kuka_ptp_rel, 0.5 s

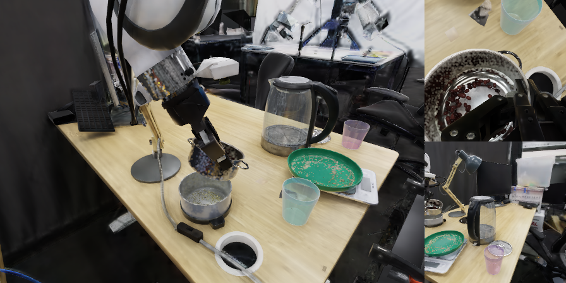R joints 26 34 7 -96 -9 101 -22, 471 262 153, -36 -34 -87, -82 57 12, 9. Camera 209 526 406, 66 -58 -49, -67 -74 -2

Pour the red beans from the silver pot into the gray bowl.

PTP_REL {A1 -3.88, A2 -4.74, A3 3.40, A4 -6.61, A5 9.11, A6 12.47, A7 -2.99}
GRIP(0.0)
